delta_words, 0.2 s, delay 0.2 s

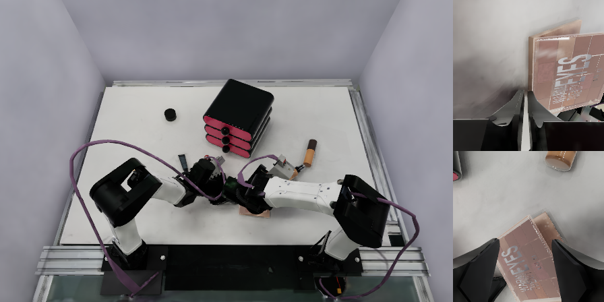R 110 877 380, 33 66 68, 78 22 -59, 56. L 15 944 363, 75 63 20, 66 -75 -6, 6. Camera 959, -1 86 51, 100 2 0

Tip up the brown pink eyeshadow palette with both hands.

R left 10 up 8 away 6 tipaway 3 cw 1 tipleft 4 close 1 L right 1 up 1 away 3 tipaway 1 open 2
